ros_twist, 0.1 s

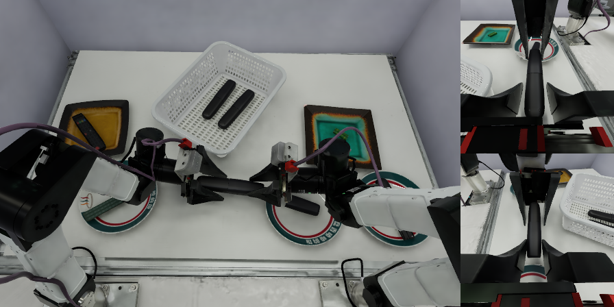R 240 -59 94, 13 96 -23, 99 -14 -2, 32. L 252 20 69, -14 -98 -13, -99 13 3, 55. Camera 1 5 707, 47 -1 -88, -2 -100 1

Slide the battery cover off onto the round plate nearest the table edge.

right_twist: {linear: {x: 0.000, y: 0.000, z: 0.000}, angular: {x: 0.00, y: 0.00, z: 0.00}}
right_gripper: {position: 0.000}
left_twist: {linear: {x: 0.000, y: 0.000, z: 0.000}, angular: {x: 0.00, y: -0.04, z: -0.02}}
left_gripper: {position: 0.052}
